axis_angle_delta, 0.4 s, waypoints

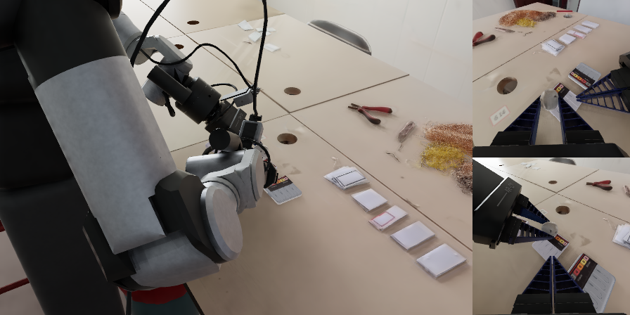R 369 -30 18, 58 59 -56, 71 -71 -1, 5. L 413 19 30, 58 -58 -57, -71 -71 0, 34. Camera -47 -659 623, 40 69 -60, 87 -50 0

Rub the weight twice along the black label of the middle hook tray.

right position: -0.5 -0.4 -0.8; rotation: -0.71 0.71 0.01 1.1; gripper: 0.4
left position: -0.6 -0.3 -0.9; rotation: -0.14 0.69 0.71 0.2; gripper: 2.0
